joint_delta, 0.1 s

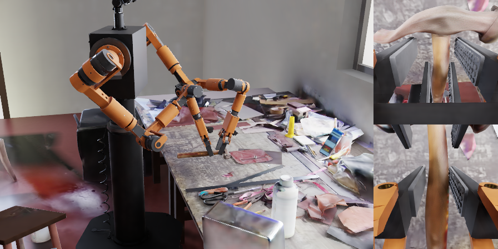R joints 128 -109 -126 -81 0 105 26, 398 30 97, 33 7 -94, 26 -97 1, 28. L joints -131 -111 132 -57 -32 108 -66, 442 48 100, -32 -9 -94, 26 -96 0, 45. Camera 474 -1776 895, -10 93 -34, 99 10 0

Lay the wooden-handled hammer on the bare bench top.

R500501500499502500499472 L503503505502495495499456
